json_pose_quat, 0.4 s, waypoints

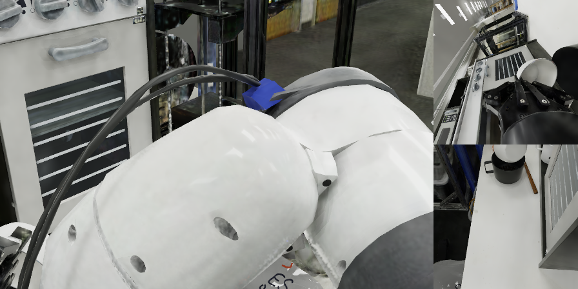R 626 243 204, 41 -91 8, 33 6 -94, 5. Camera 108 548 611, 50 -74 -44, -83 -56 0
{"arm": {"position": [0.626, 0.243, 0.204], "rotation": [0.272, -0.028, 0.677, -0.684], "gripper": 0.005}}

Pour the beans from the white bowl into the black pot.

{"arm": {"position": [0.624, 0.239, 0.204], "rotation": [0.266, -0.027, 0.685, -0.678], "gripper": 0.000}}
